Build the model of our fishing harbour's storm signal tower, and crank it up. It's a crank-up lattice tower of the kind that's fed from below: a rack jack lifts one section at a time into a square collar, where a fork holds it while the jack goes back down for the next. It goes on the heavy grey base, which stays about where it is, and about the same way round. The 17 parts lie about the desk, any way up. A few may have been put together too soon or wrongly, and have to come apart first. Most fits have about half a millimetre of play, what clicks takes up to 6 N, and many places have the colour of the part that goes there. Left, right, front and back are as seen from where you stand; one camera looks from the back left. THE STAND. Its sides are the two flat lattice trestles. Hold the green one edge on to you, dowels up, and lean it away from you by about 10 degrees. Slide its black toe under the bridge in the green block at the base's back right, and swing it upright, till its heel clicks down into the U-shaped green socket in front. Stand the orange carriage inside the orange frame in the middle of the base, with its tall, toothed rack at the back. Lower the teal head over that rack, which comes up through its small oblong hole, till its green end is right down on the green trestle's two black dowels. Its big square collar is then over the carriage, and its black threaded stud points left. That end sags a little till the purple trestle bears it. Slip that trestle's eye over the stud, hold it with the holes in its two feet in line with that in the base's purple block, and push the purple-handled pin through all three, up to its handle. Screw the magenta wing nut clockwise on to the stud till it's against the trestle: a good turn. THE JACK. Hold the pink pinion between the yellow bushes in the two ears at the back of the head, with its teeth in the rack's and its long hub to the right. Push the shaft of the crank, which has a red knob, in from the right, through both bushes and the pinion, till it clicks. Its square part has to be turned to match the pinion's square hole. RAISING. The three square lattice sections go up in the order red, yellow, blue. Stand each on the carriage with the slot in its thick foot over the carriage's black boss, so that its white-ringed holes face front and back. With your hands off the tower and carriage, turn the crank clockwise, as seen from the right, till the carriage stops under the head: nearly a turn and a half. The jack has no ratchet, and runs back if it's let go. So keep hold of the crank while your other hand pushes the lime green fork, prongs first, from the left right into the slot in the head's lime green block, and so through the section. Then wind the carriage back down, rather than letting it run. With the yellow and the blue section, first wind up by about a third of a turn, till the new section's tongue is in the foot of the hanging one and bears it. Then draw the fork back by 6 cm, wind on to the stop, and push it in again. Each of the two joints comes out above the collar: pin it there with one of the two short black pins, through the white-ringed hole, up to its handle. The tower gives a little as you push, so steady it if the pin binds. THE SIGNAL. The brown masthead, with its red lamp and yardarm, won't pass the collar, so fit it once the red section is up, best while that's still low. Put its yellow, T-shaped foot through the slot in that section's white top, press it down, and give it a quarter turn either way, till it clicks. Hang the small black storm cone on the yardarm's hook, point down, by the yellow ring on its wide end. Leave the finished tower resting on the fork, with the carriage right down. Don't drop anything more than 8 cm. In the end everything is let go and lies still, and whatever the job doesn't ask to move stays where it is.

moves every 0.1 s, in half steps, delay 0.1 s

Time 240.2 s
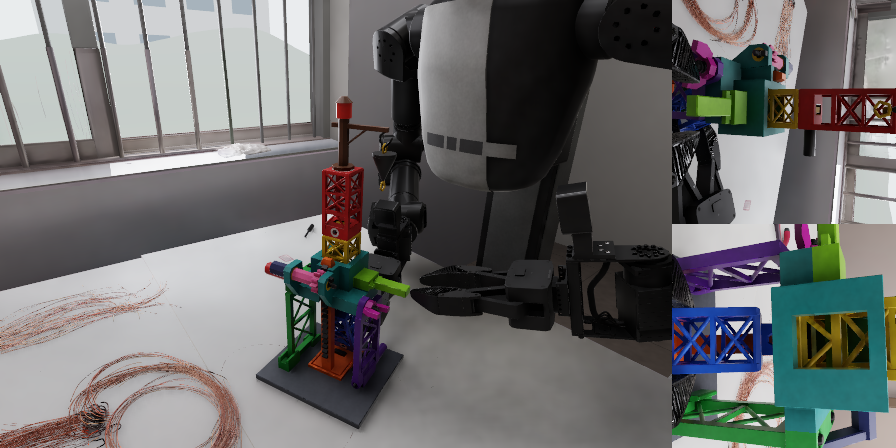C522 R505604384452525416413501550043e550554517 L530574369416524549550499586036e652508337

R496502501495500504500e482502497
R492502497490500506500e478506490
R495504494494498505500
R496504495494498505500
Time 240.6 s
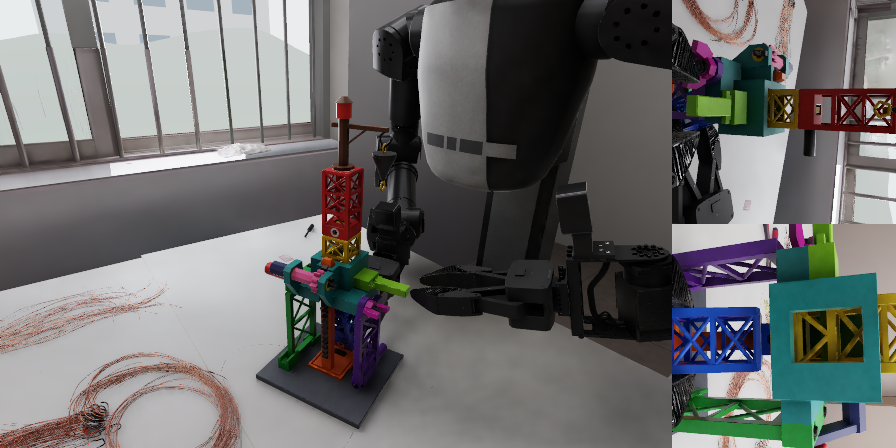C522 R505604384451519415413500550044e548555517 L530574369416524549550499586036e652508337

R495498491490500506500
R495504491491500505500
R495504491493500504500
R495504491495500504500e480508483
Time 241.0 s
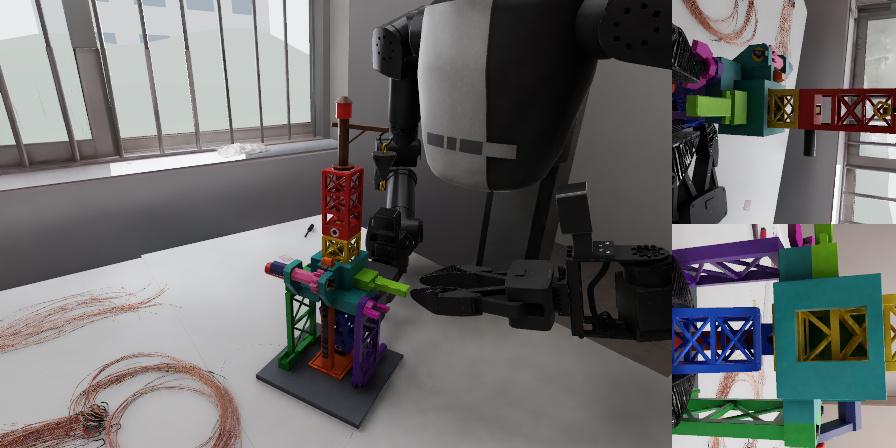C522 R504604383451512414413501550044e547556513 L530574369416524549550499586036e652508337

R496502493e476504491
R496500493
R496502493
R495504491
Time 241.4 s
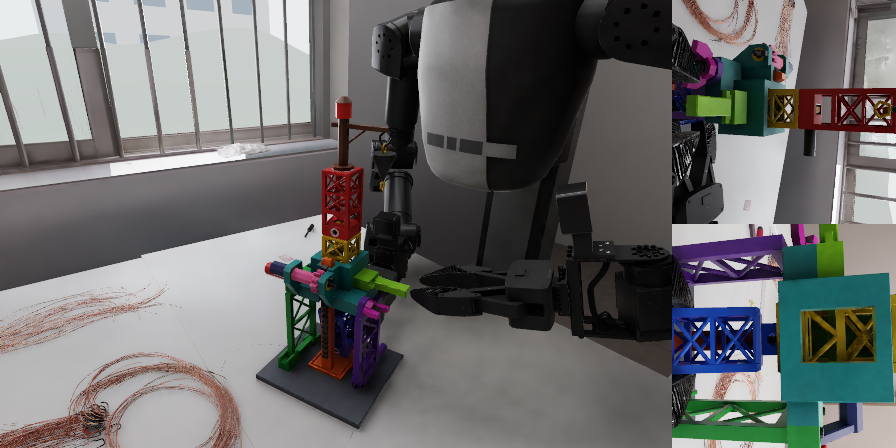C522 R503605382451510414413500549044e544557511 L530574369416524549550499586036e652508337

R496502493
R496498495
R497498497e486500499
R497498497e486500499
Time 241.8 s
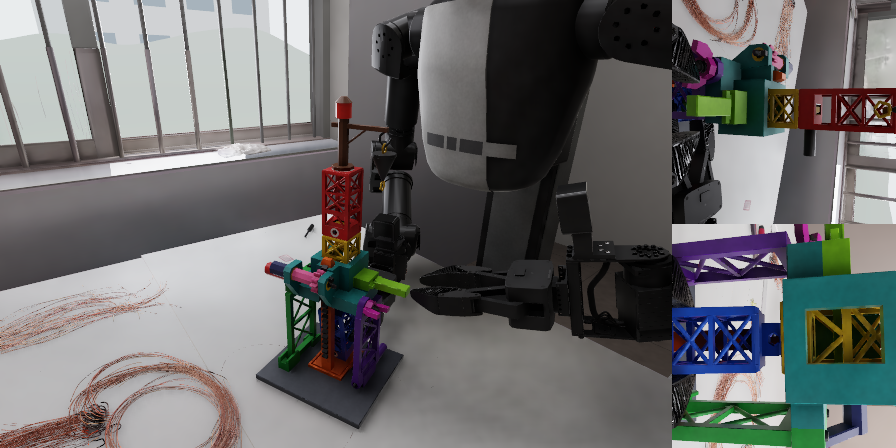C522 R503605381451510414413500550044e544557510 L530574369416524549550499586036e652508337

R497496497
R499496498
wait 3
R497500497
R497502497
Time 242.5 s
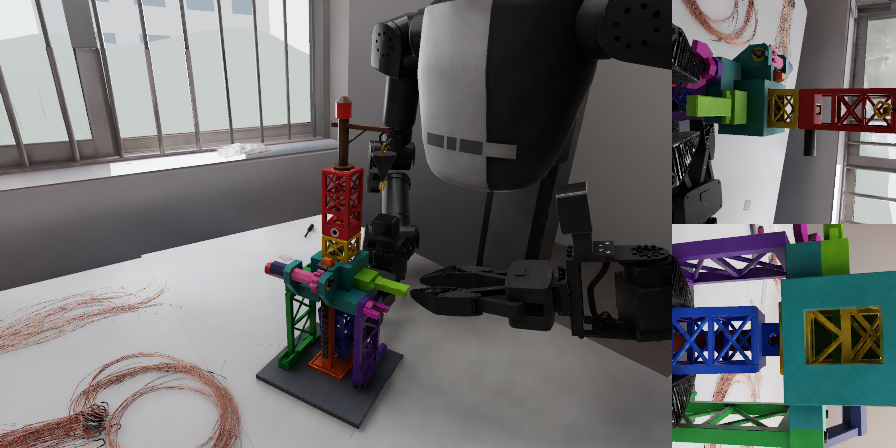C522 R502605381451510413413500549044e542558510 L530574369416524549550499586036e652508337

R499506498
R500510500
R500510500
R504508502e484500500
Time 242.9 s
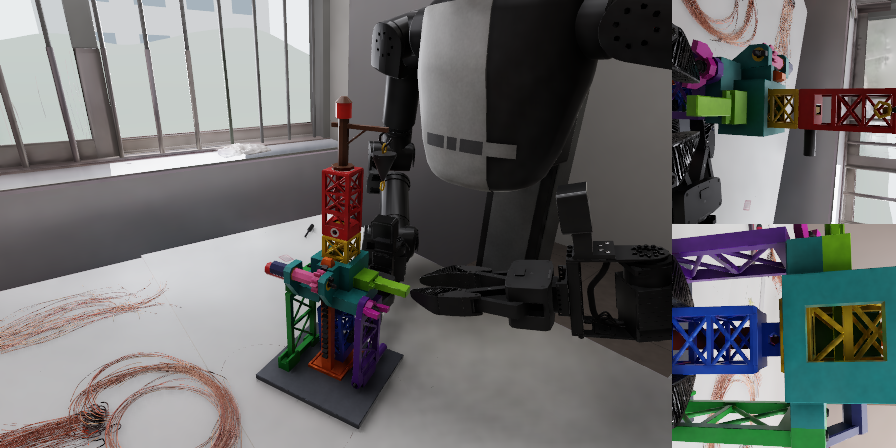C522 R502606380451509414413500550044e542558509 L530574369416524549550499586036e652508337

R507508505e483500502
R508510506
R507512508
R502510506
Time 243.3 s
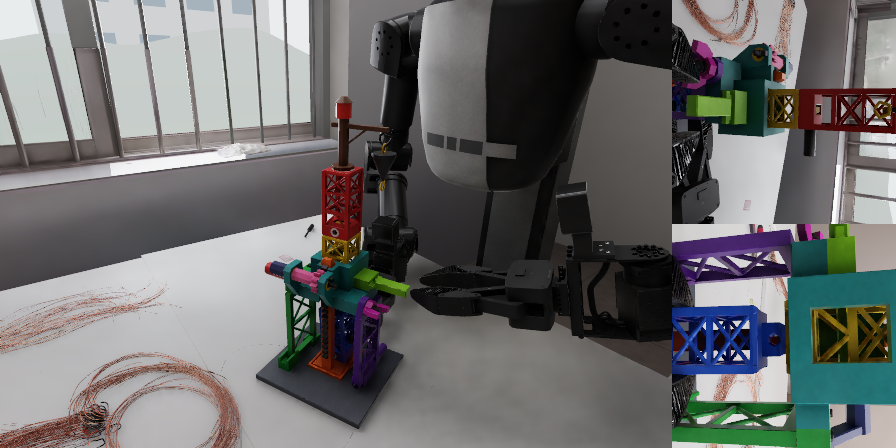C522 R502606381451509414413500550044e540558509 L530574369416524549550499586036e652508337

R504508505
R503506503
R503506503
R503506503
R503506503
R503504503
R503504503
R501504502
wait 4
R501502504500500500514
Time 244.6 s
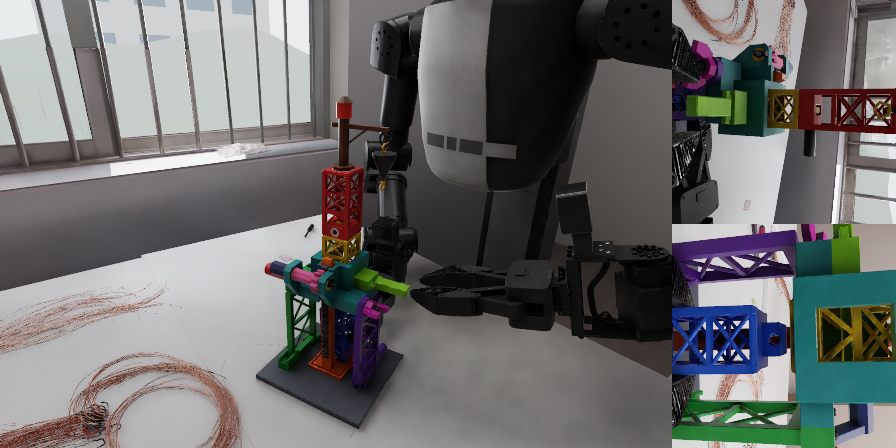C522 R503607381451509413413500549044e540558510 L530574369416524549550499586036e652508337

R502502506500500500514
R501498504500500500511
R500496500500500500505
R499494498
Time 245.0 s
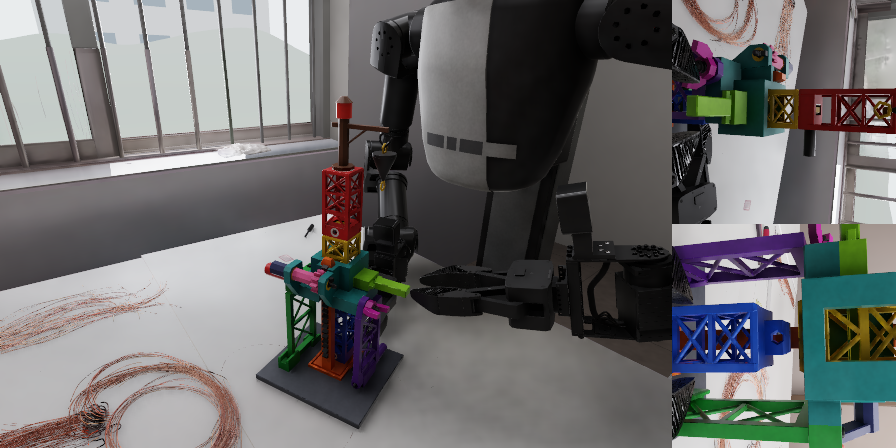C522 R503608382451510414413500549056e540558510 L530574369416524549551499586036e652508337

R499494498
R499496498
R499496498
R499496498
R499496498
R499496498
hold
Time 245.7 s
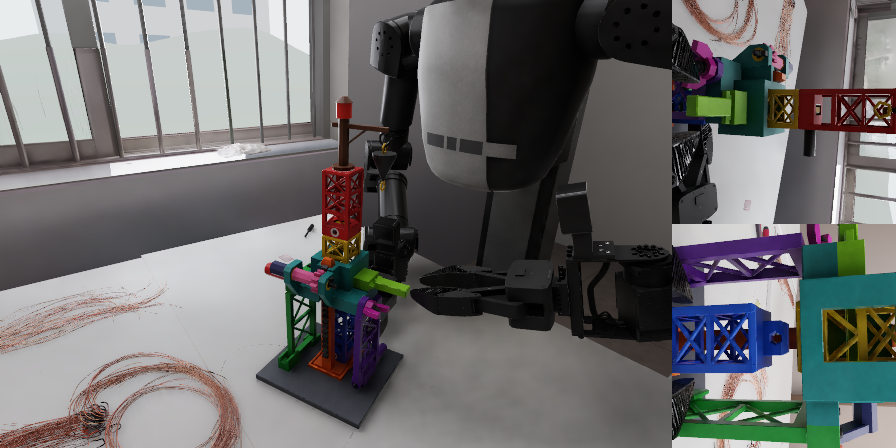C522 R503608382451510413413500549056e540557511 L530574369416524549551499586036e652508337

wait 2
R506498513
R512496526
R520498535
R522498537501498502500
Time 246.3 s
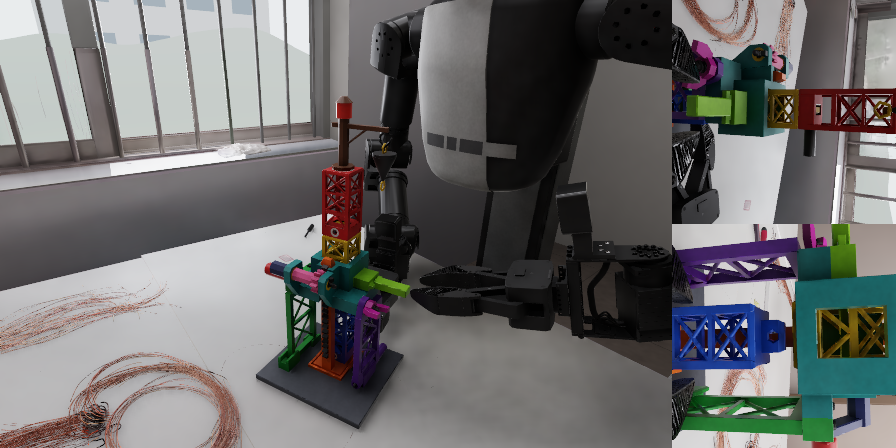C522 R505606385451510414413500550056e540556513 L530574369416524549551499586036e652508337

R516486534506494519487
R509476532512490535487
R488466535515486551490
R472458541516484563500
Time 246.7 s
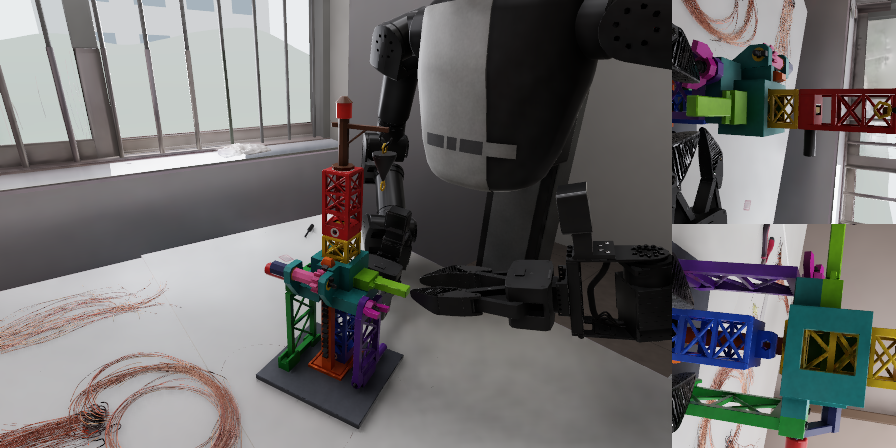C522 R507602392454506411412481544047e538553520 L530574369416524549551499586036e652508337

R453460541512486572500
R448460535509486574500e456478525
R440466529508486576500e455480515
R437468528506488574500
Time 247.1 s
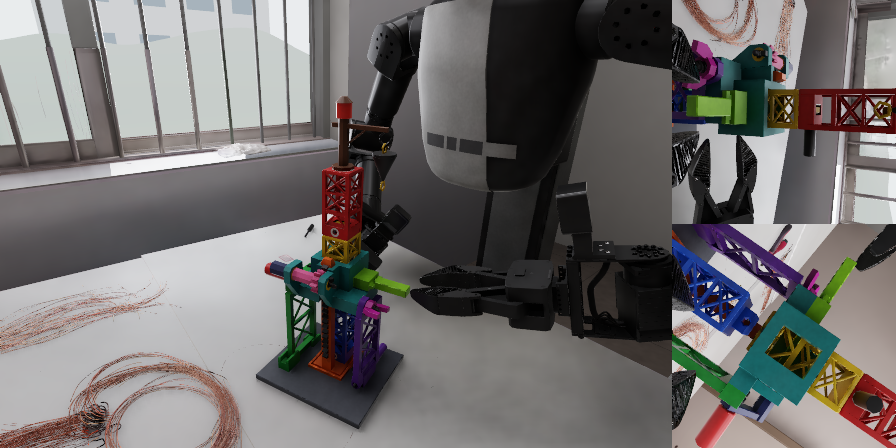C522 R500594399466491407431435532045e527548527 L530574369416524549551499586036e652508337

R435472523506488574500
R436472518505488575500
R437474513504488571500
R441476506504488568500
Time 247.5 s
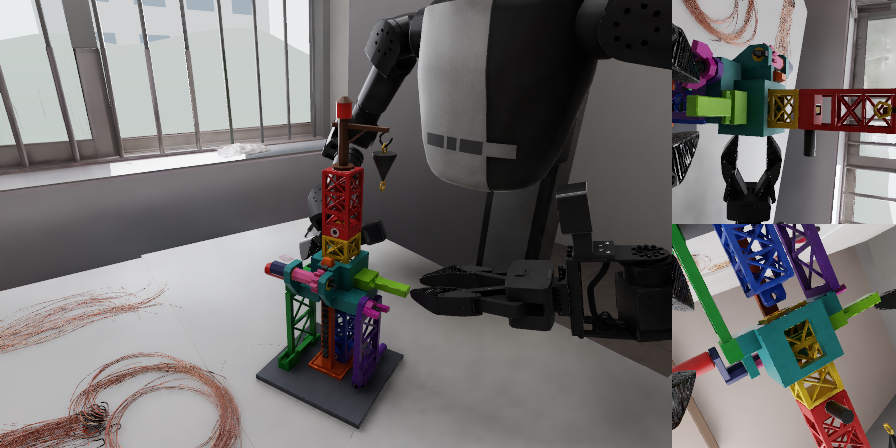C522 R490588404481481404466409525045e518544528 L530574369416524549551499586036e652508337

R449478502505492557500
R456482501503494546500
R470488502501494531500
R477492501501496523500
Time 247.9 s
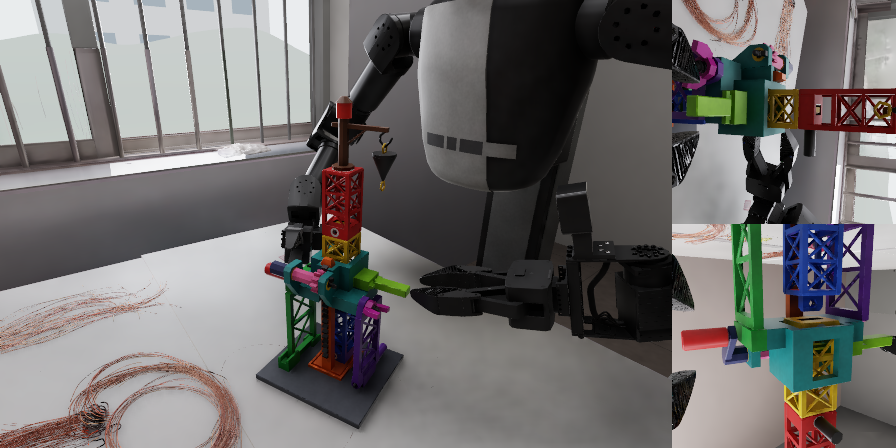C522 R480583404498478402507403522045e509541527 L530574369416524549551499586036e652508337

R487496501502498511500
R493500501
hold
hold
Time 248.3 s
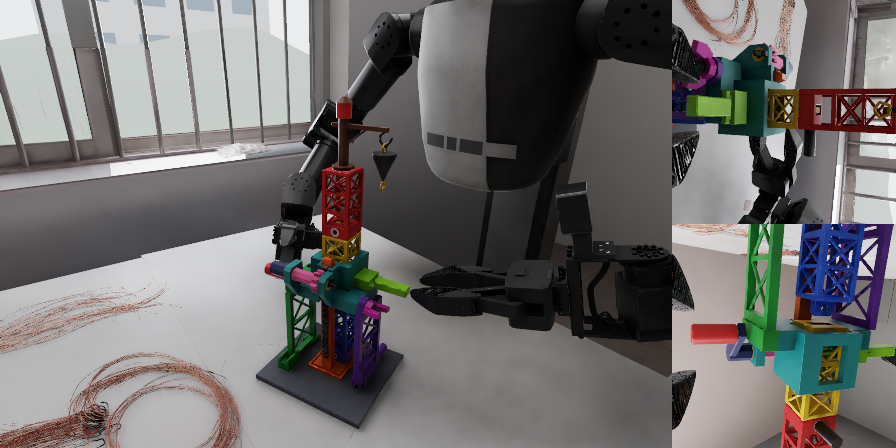C522 R478582405501479402514403521045e506540526 L530574369416524549551499586036e652508337

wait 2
R497500481 L485504508499500498500
R498496462 L469508516496502498500
R501490443 L457502521
R500492436 L455500521
R501492446 L462500520
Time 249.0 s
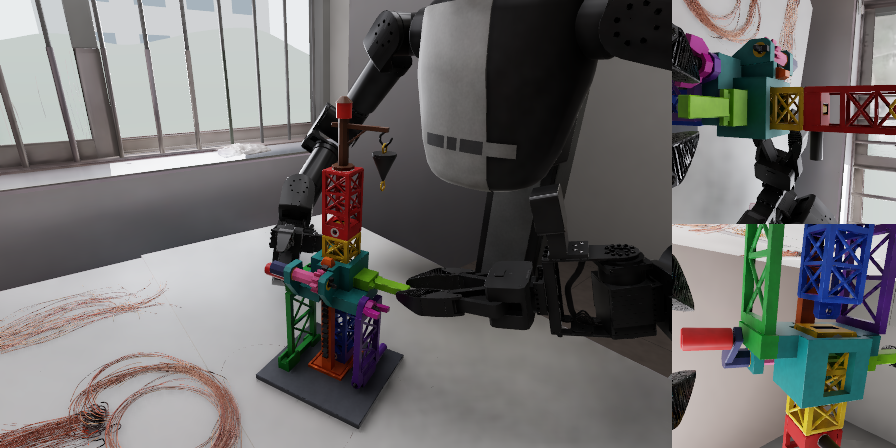C522 R477582398501479402514403520045e506542522 L526576372417527549551500586036e651512338

R501494459 L470500518
R501498480498500501463 L484500512498500501471
R502500493498500501463 L493498504500500500471
R500502500500500500472 L498496501500500500479
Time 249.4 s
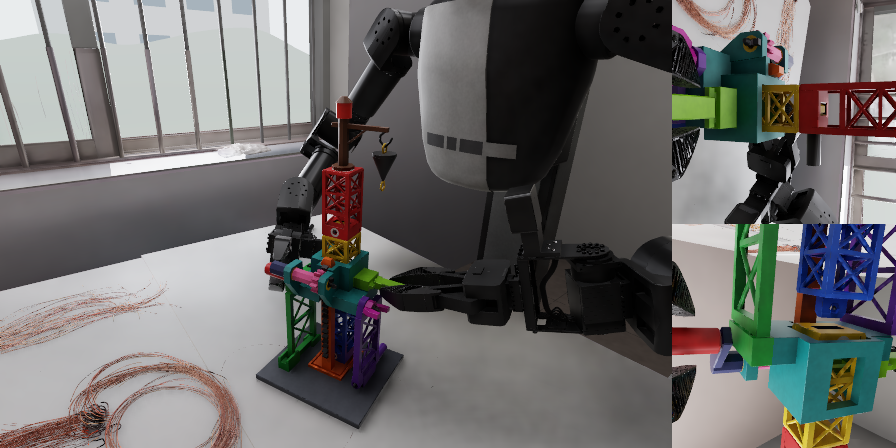C522 R477581390501479402514403521028e506545517 L520577375417526549551500586023e649518340

R502500499500500500489 L498496501500500500491
R502500499500500500489 L498496501500500500491
R502500499500500500489 L498498501500500500491
hold
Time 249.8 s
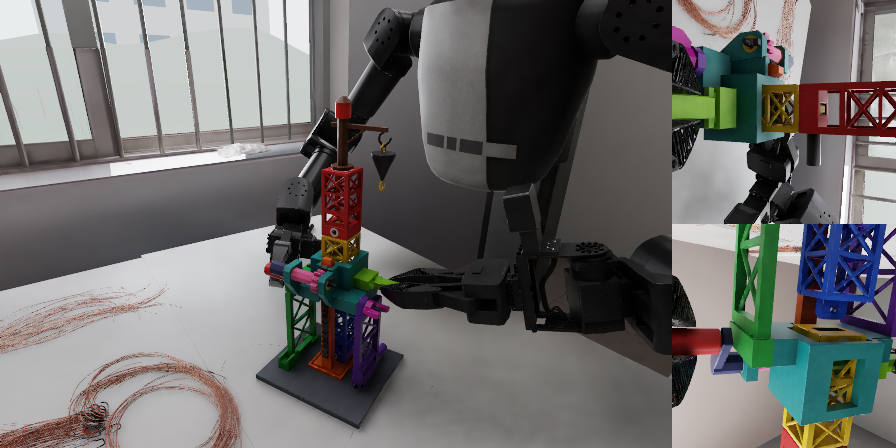C522 R477581390501479402514403521020e506545517 L520577375417527549551500586018e649518339

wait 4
R505490506
R509480513
R512464516
R510456515
R505448506
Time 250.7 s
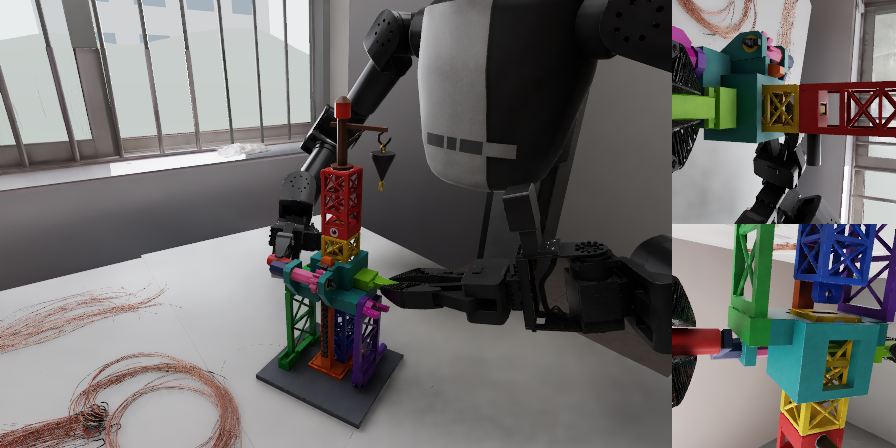C522 R478576392501479402514403520020e506543521 L520577375417527549551500586018e649518339

R502446499
R495446488
R490450479
R483458472
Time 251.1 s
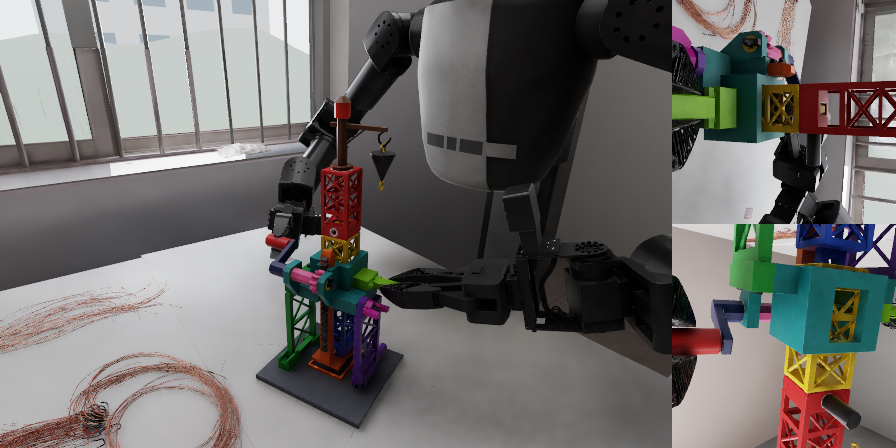C522 R478567391500479402514403521020e505540525 L520577375417527549551500586018e649518339

R481466466
R481478466
R481488469
R485496476
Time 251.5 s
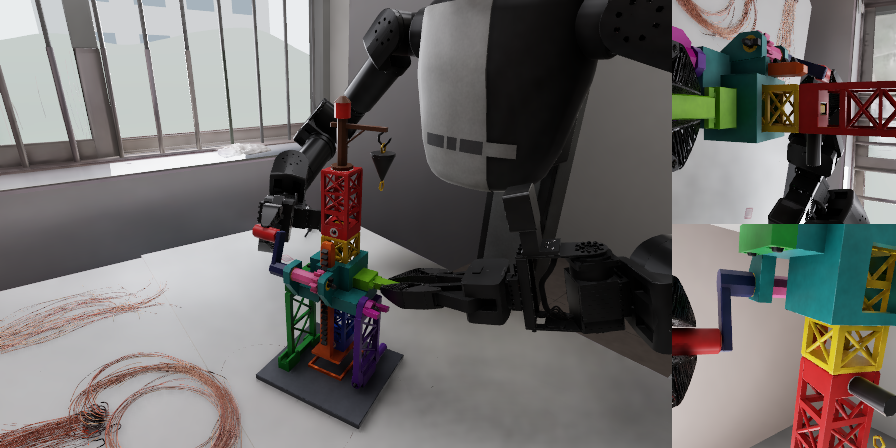C522 R474561384501479402514403521020e502540521 L520577375417527549551500586018e649518339

R489500481
R494500490
hold
hold
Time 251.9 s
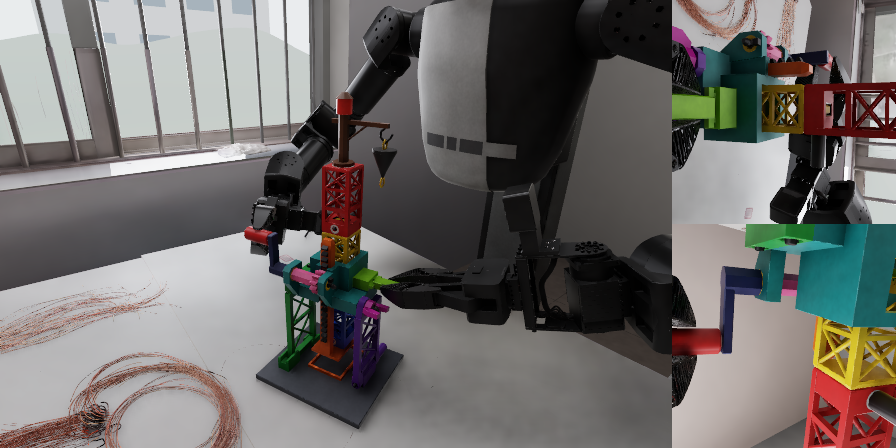C522 R472561381501478402514403521020e501541518 L520577375417527549551500586018e649518339

hold
hold
L506500498500500503490
L510500494
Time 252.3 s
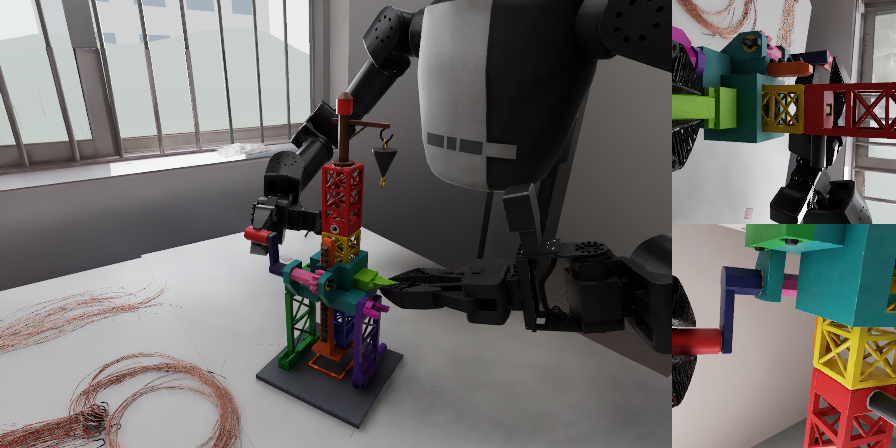C522 R472561381501479402514403521020e501541518 L520577375417526549551500586018e649518339

L521502487
L527500482
L531502478
L531502478
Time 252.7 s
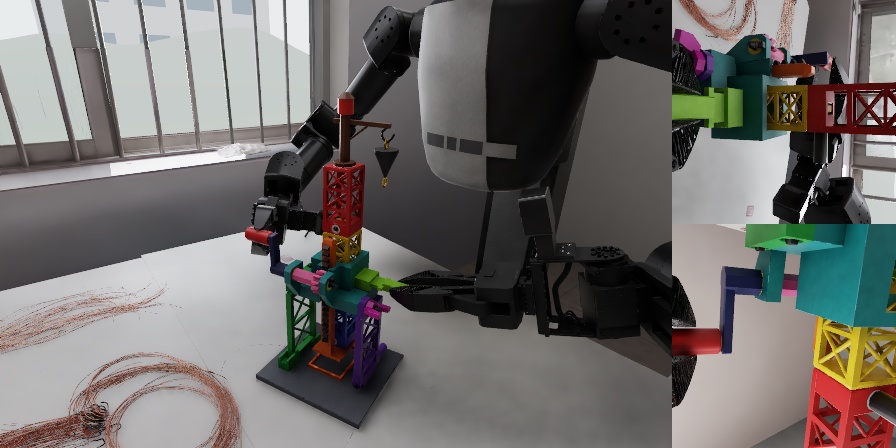C522 R472561381501479402514403521020e501541518 L524577373417526549551501586018e650515339

L534502478
L534502478
L531504478
R496500501 L531504478
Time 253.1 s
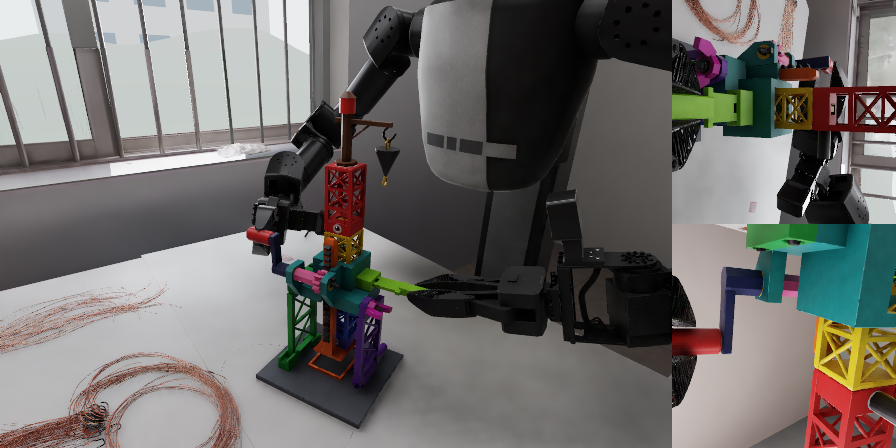C522 R473561381502479402514403522020e501542518 L529577370417525549551500586018e652511338

R491500502 L522504483
R483500505 L514506488
R478500506 L508506491
R478500506 L508506491
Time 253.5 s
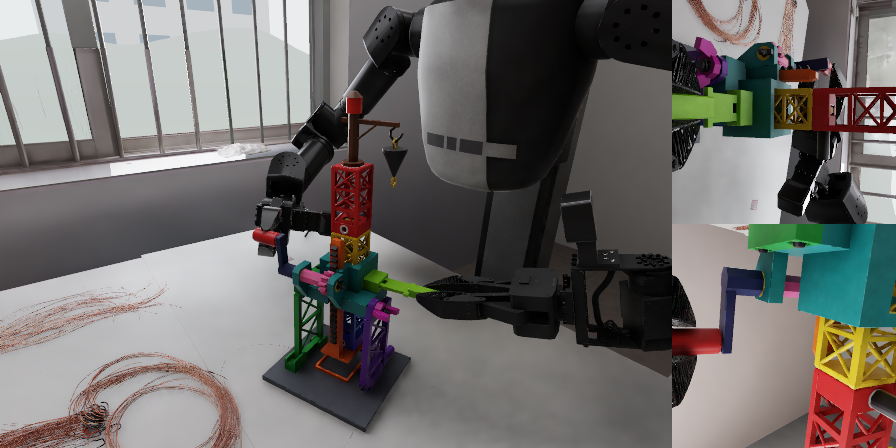C522 R475561381503479402513403522020e501542518 L532576368417525549551500586018e652509338

R478500506 L508506491
R478500506 L508506491
R478500506 L508506491
R478500506 L508506491
R486500502 L505506493500500500490
R493500501 L500506494500502500490
R496500501 L497504497
R500500500 L496504498500502500490
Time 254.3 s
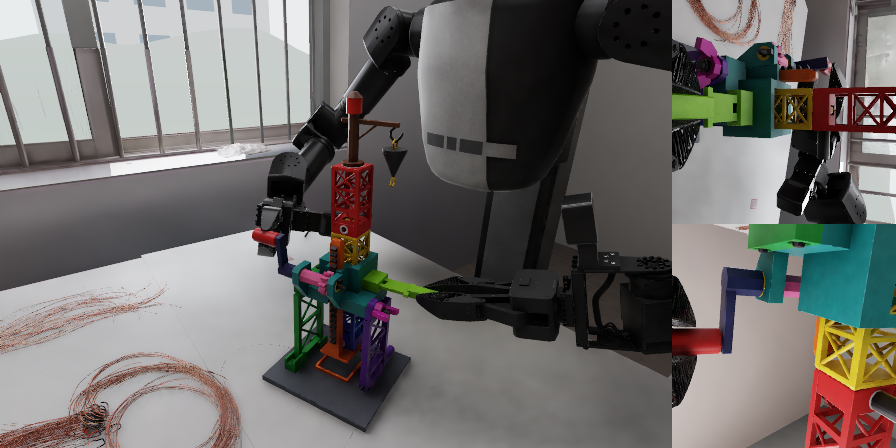C522 R475561381502478402514403522020e502542518 L532577368417524550552500586018e652510338

hold
hold
hold
hold
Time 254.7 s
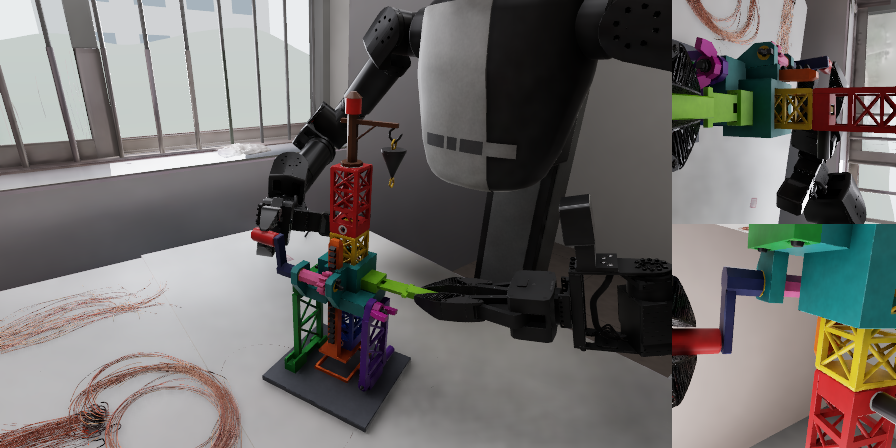C522 R475561381501479402514403521020e502542518 L531577368417524551552500585018e652511338

L505504496
L508506493
L506506495
L508504493
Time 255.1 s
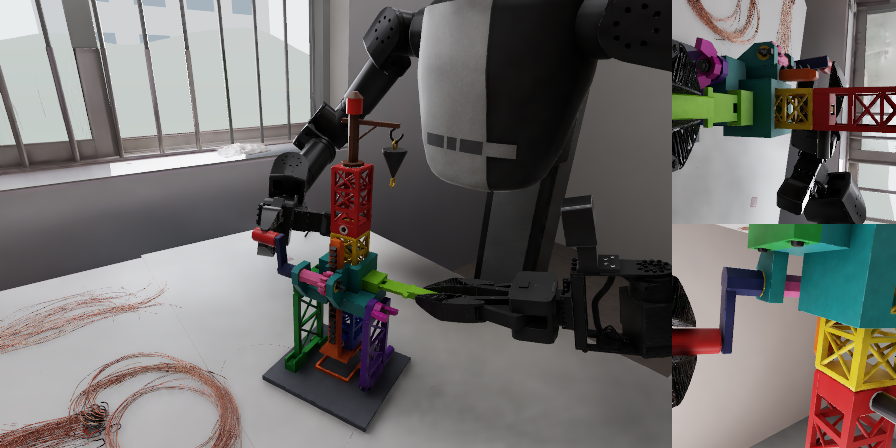C522 R475561380501479402514403521020e502542518 L531577368417524551553501585018e652510338

L509504492
L512506489
L511506491
L509504492
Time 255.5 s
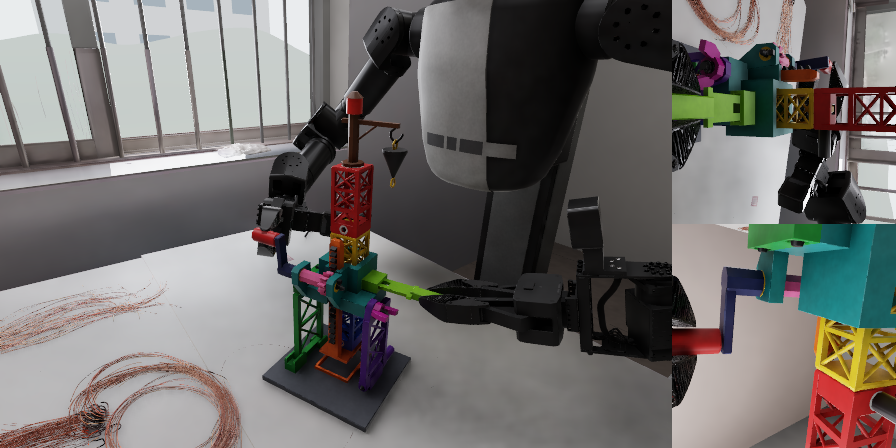C522 R475561380501479402514403521020e502542518 L533577367417523551553501585018e652510338

L511504491
L513504491
L511506491
L511504491
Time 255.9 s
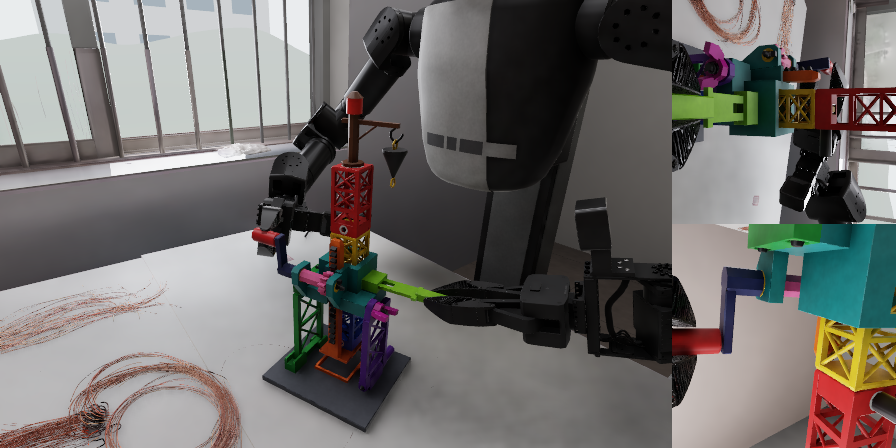C522 R475561381501479402514403521020e502542518 L534577366417523551553501585018e652509338

L512504492
L509504492
L505504496
L503504497
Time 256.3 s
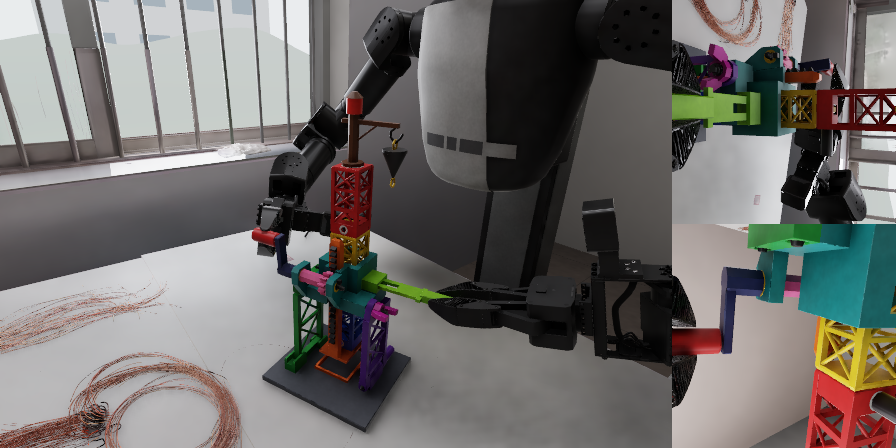C522 R475561381501479402514403521020e502542518 L535577365417524551553501585018e653508337

L503504497
L503504497
L503504497
L503504497
L503504497
L502504499
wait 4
R492502488
R486504478
R480514467
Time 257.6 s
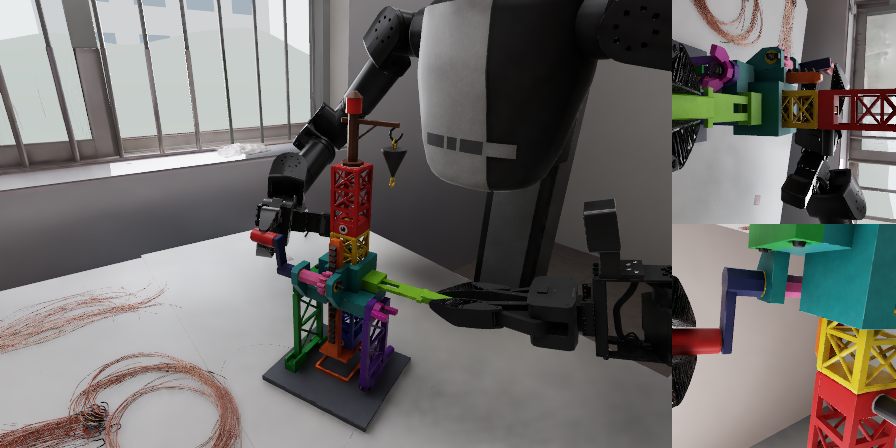C522 R475561380501478402514403522020e502542518 L536577365417524551552501585018e653508337

R477522462
R478534466
R482542470
R489550481
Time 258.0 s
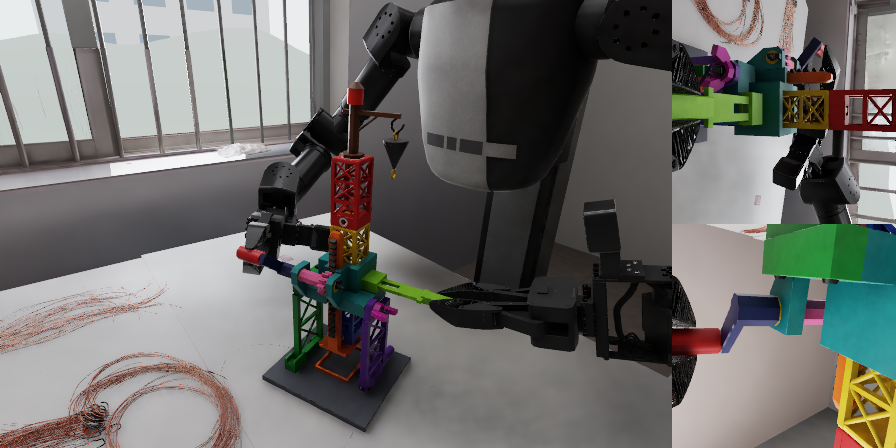C522 R470566373501478402514403522020e501545508 L536577365417524551552501585018e653508337

R494554490
R501554502
R507554508
R514548519
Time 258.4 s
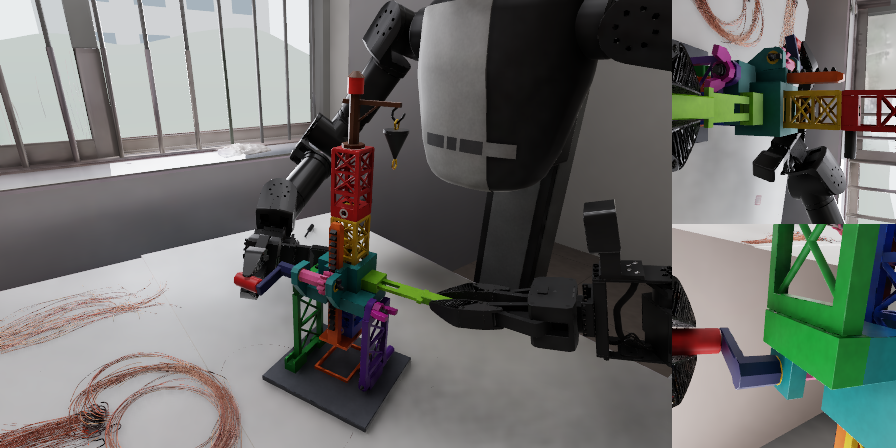C522 R469576372501478402514404522020e501547502 L536577365417524551552501585018e653508337

R518544527
R524536537
R530528543
R531514545
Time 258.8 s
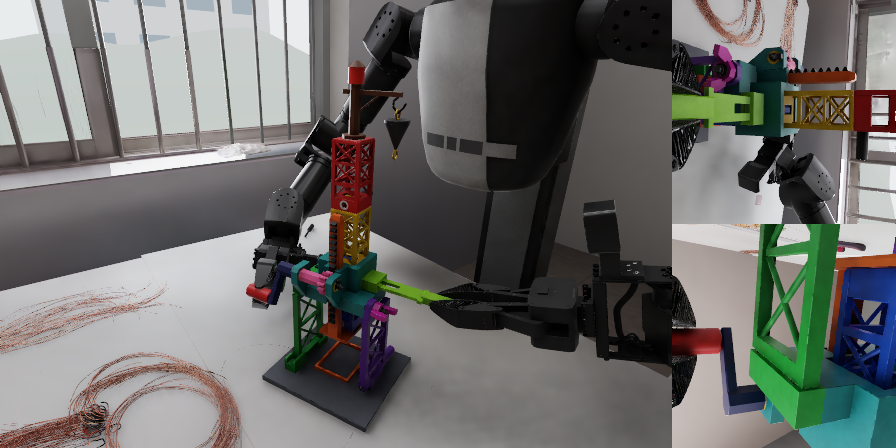C522 R473584378501478402514403522020e503548504 L536578365417524551552500585018e653508337

R531502545
R530488543
R530476540
R525464534
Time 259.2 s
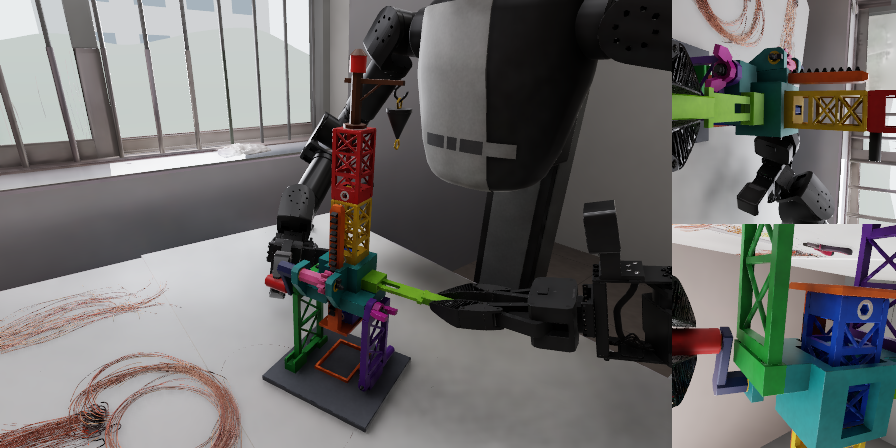C522 R478583387501479402514403521020e506546514 L536578365417524551552500585018e653508337

R521456527
R514448517
R508442509
R500436497e504488523
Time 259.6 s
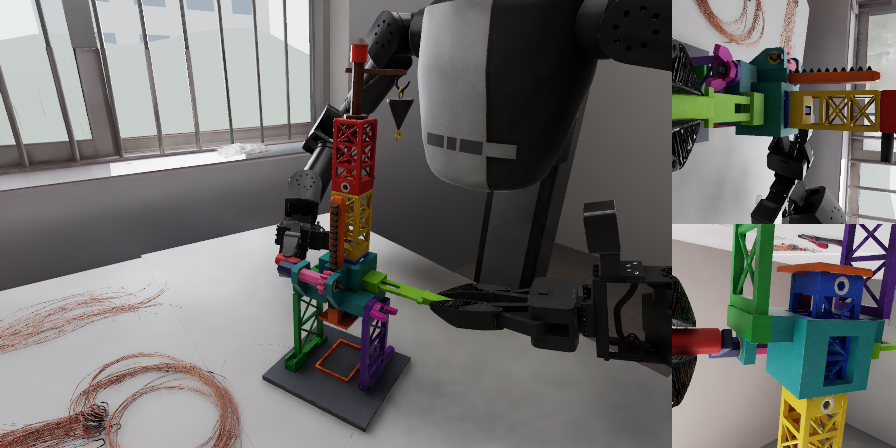C522 R482576392501480402514403520020e507542523 L536578365417524551552500585018e653508337

R495434488e502492511
R487438476
R481444469
R474452459
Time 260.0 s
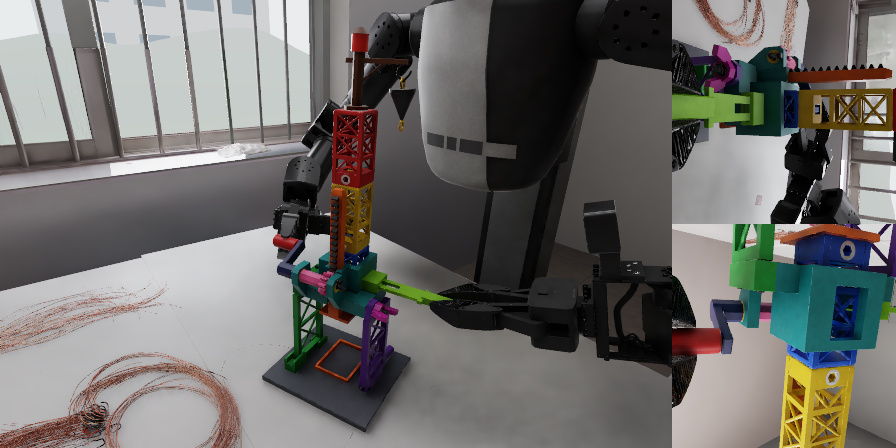C522 R481566390501480402513403520019e506541525 L536578365417524551552500585018e653508337

R470464454
R473484457
R477496462
R482502470
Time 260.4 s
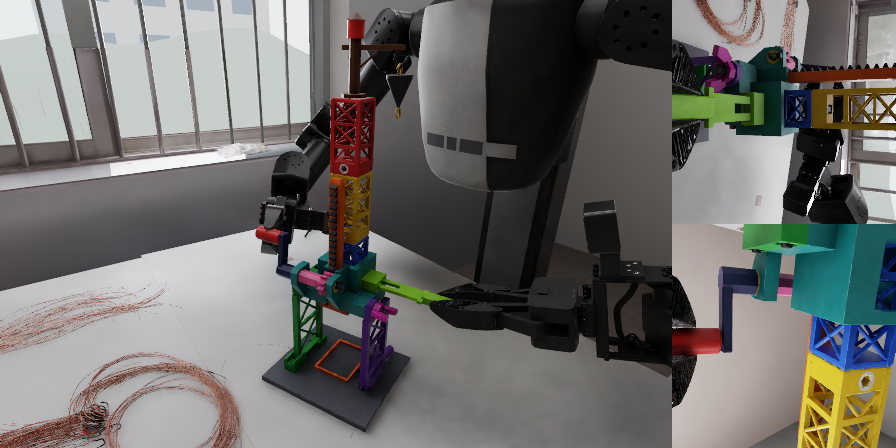C522 R476561381501478402514403522019e503542519 L536578365417524551552500585018e653508337

R486506478
R492504488
R498502494
hold
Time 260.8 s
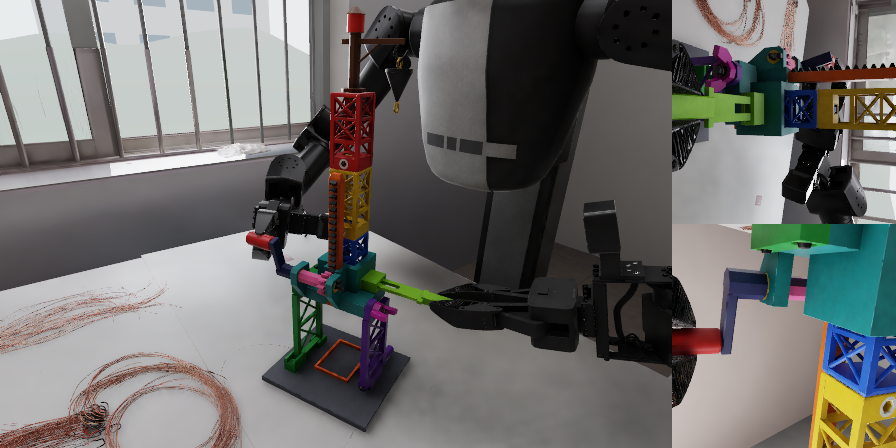C522 R473561378501478402514403522019e502544515 L536578365417524551552500585018e653508337

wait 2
L497496503
L495494504
L495494504
L493496504
L491496505
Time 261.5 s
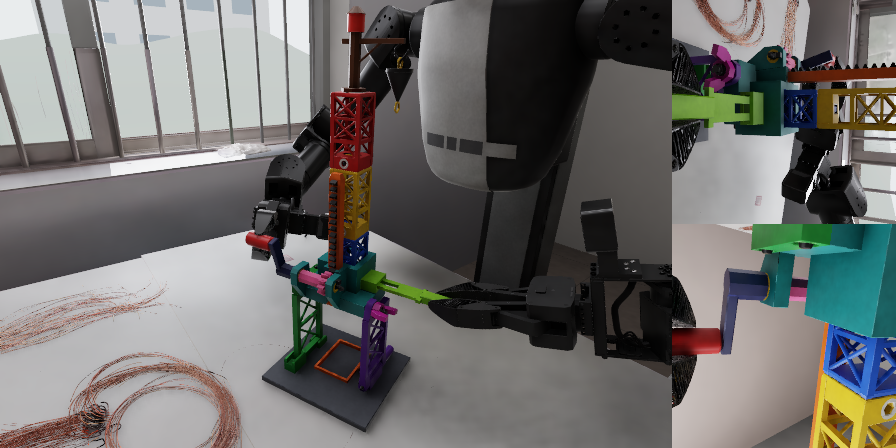C522 R473561378501478402514403521019e502544515 L535577366417524551552500585018e653508337

L490494506
L490494506
L490496506
L488496508
